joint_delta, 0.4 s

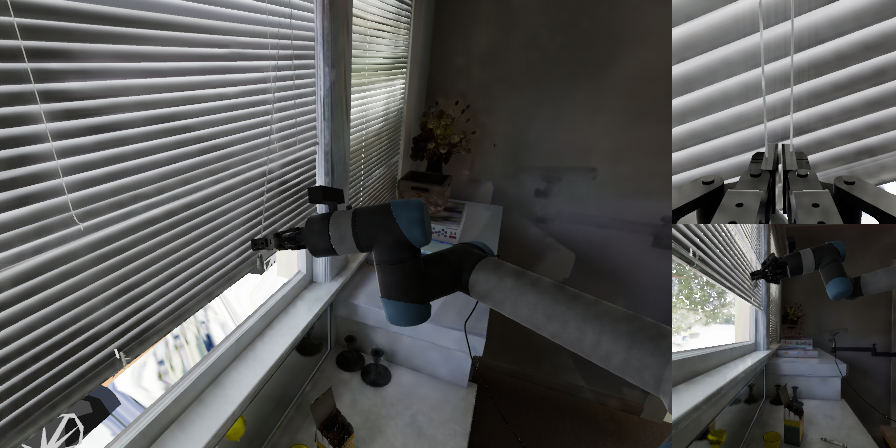R joints -208 -97 102 -163 -51 8, 627 -7 576, 93 21 -29, 10 -93 -36, 3. Camera 193 433 881, 48 -78 -40, -85 -53 0

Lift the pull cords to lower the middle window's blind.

R473506472535520467497
